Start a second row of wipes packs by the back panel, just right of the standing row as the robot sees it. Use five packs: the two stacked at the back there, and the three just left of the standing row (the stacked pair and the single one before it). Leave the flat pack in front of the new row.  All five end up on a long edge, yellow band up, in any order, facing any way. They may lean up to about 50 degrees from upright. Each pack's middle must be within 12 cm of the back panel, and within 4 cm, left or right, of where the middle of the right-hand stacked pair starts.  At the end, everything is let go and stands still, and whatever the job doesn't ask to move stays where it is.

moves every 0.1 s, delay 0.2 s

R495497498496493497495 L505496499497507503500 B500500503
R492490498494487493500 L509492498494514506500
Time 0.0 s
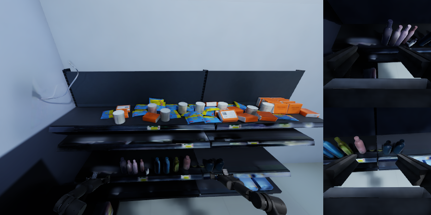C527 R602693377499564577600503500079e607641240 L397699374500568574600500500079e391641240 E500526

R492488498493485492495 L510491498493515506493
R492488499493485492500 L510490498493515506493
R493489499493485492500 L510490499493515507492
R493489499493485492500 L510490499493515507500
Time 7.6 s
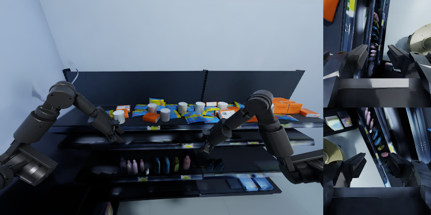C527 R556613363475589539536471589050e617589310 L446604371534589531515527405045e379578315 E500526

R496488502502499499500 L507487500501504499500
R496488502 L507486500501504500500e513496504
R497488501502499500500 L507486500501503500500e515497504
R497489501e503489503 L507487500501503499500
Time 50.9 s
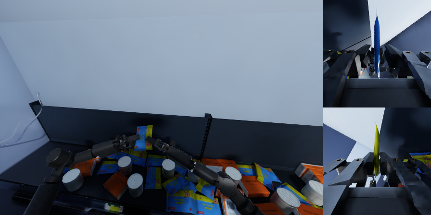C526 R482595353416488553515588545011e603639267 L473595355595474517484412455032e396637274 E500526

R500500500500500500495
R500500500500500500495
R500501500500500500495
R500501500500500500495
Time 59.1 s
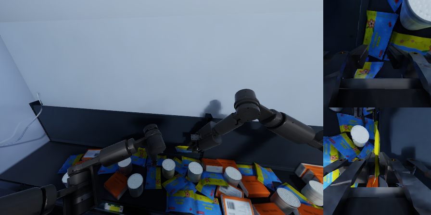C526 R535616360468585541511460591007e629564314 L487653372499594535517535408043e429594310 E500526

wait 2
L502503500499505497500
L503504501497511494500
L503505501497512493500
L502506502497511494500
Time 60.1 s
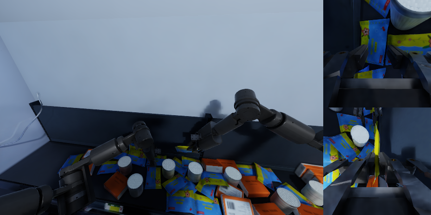C526 R535616361468585541511460591007e629564314 L489656372518595526498527404043e419598312 E500526

L502506501498506496500
L500506500e494498503
L500505501e496497503
L501503502
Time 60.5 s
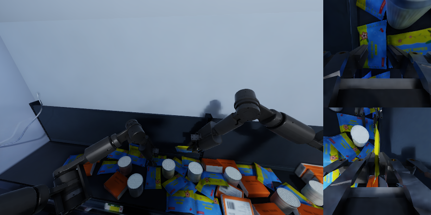C526 R535616361468585541511460591007e629564314 L491658372529594520487524404043e414599312 E500526

L500502504
L500501504
L501500503
L501500504
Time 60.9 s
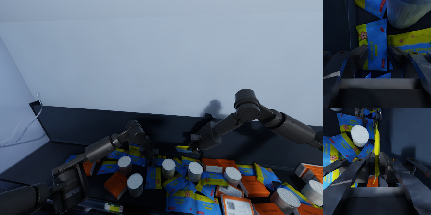C526 R535616361468585541511460591007e629564314 L490660373528594520488524404043e414598313 E500526

L500500504
L500500504
L501501502
L501500502
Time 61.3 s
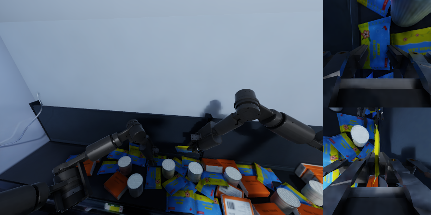C526 R535616361468585541511460591007e629564314 L490660375528594520488524404043e414597313 E500526

L500500503
L501501504
L501501503
L501500503e499495503
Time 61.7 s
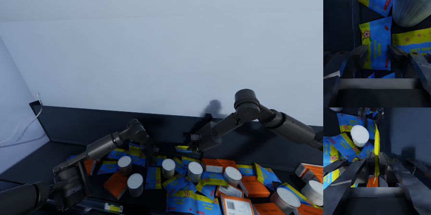C526 R535616361468585541511460591007e629564314 L490660376528594520488524404043e415596314 E500526

L500500503e498494503
L500500503
L500501502
hold
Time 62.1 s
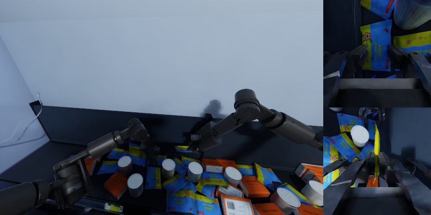C526 R535616361468585541511460591007e629564314 L492659377529594520487524404044e415594314 E500526

hold
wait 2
L500501502
L500501503
L501500503
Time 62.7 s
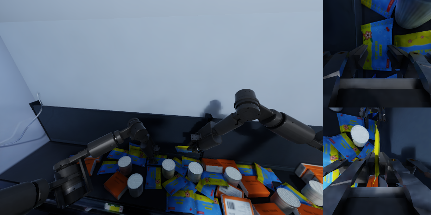C526 R535616361468585541511460591007e629564314 L491659377529594520488524404044e415594315 E500526

L501500503
L500500502
hold
hold
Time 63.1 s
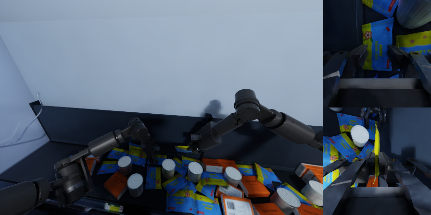C526 R535616361468585541511460591007e629564314 L492659378529594520487524404044e416593315 E500526

hold
L499501499501497503500
L498501497502494505500
L497501496502494505500
L497501496502494505500
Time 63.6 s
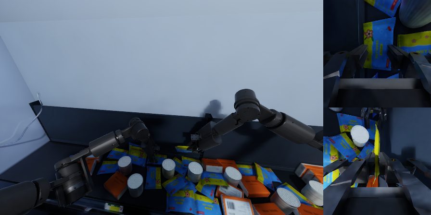C526 R535616361468585541511460591007e629564314 L490659379524594523491525404044e417593315 E500526

L497501496502494506500
L497500495502494506500
L498500496502494505500
L498501496502495505500
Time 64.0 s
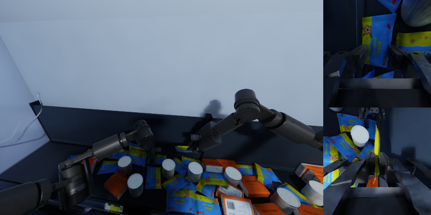C526 R535616361468585541511460591007e629564314 L489659377515595527497527404044e420593314 E500526

L499500497501497503500e511505495
L499500498501497503500e511506494
L498502497502495504500
L499501498501497502500
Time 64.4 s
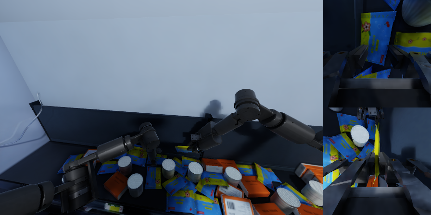C526 R535616361468585541511460591007e629564314 L488659376507595530502530405044e425593313 E500526

L499503499
L500504500
L500504500
L500504500
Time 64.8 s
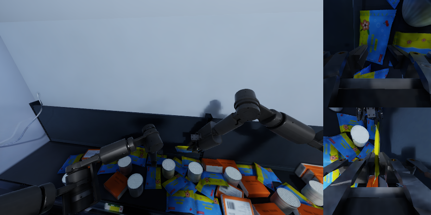C526 R535616361468585541511460591007e629564314 L488660375504595531504531405044e427594311 E500526

L499504500
L500503499
L500502500501495500500e507505495
L499501501502491500500e510505494
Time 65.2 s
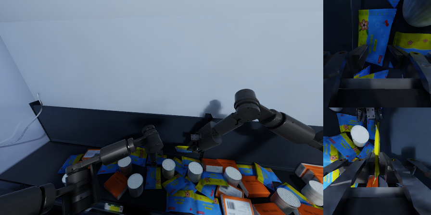C526 R535616361468585541511460591007e629564314 L488661375504595531504531405044e427594311 E500526

L499500502502491500500
L499501502502491501500
L500501501501495501500
hold
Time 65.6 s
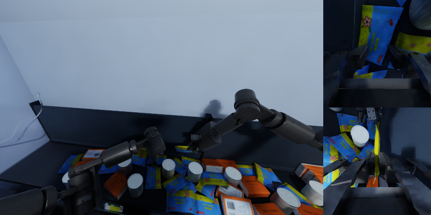C526 R535616361468585541511460591007e629564314 L488661376500594534515534407044e430595310 E500526

hold
hold
L500501501
L500502502
L501502503
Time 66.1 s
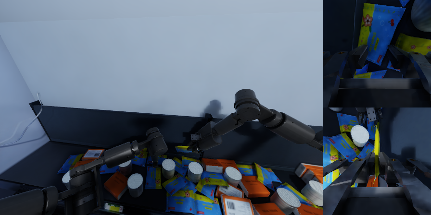C526 R535616361468585541511460591007e629564314 L488661376498594534517534408044e431595309 E500526

L501502504
L500498502504498495500
L500495500507495490500
L497498500508496487500
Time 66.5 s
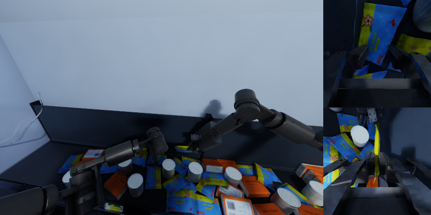C526 R535616361468585541511460591007e629564314 L488661377499594535518535408045e430595309 E500526

L498498501508498485500e467542485
L498497501508498484500e469542480
L498498500508498484500
L498499501509502486500
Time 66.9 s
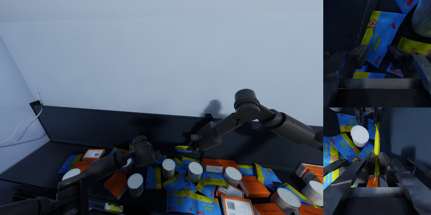C526 R535616361468585541511460591007e629564314 L488660377516587546530540413045e417610305 E500526

L498499501510505487500
L499499502509510491500e474526476
L500500502508514496500e480518481
L501499501507514498500
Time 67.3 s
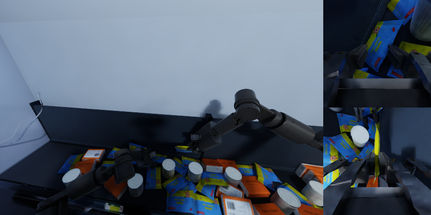C526 R535616361468585541511460591007e629564314 L489658377536575556534546418045e402622297 E500526

L501498501508515500500
L502497501508516501500
L502497501508516501500e483501497
L502497501509515500500e486504493
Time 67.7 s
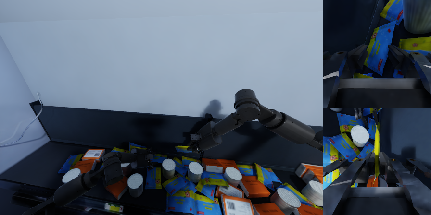C526 R535616361468585541511460591007e629564314 L490657377552567553513556418045e392626292 E500526

L502497500510514499500
L500496500512512500500
L499497500513511501500
L500498500508507501500
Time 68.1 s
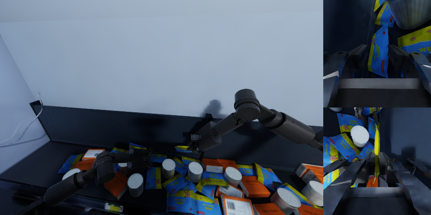C526 R535616361468585541511460591007e629564314 L491656376563560550497566425046e385625291 E500526

L499499502e501504496
L499499502e504505496
hold
hold
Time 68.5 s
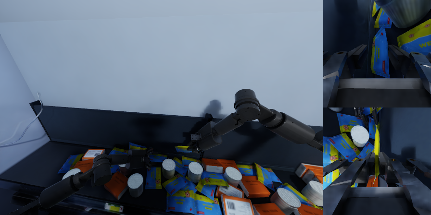C526 R535616361468585541511460591007e629564314 L492655376566556549491572431046e381625290 E500526

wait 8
L499501502496496500500
L499503503491492500500
L498503503491489500500
L498502503492488500500
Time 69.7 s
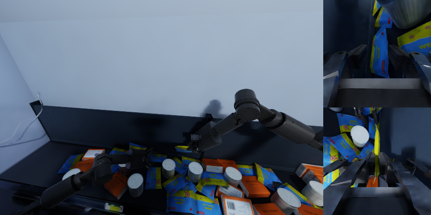C526 R535616361468585541511460591007e629564314 L491655376564558549495568427046e384626290 E500526

L498502502492488500500
L498501501493487500500e529509494
L498502501493487500500e529509492
L498503500493487499500
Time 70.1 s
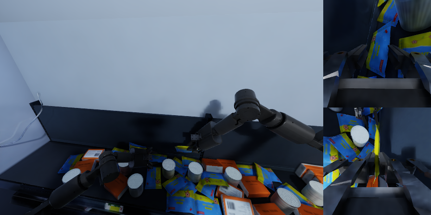C526 R535616361468585541511460591007e629564314 L490656377555565552510558419046e393628290 E500526

L499502500494486500500
L498503499494486501500
L498503499493488503500
L499503498492489505500e520487515
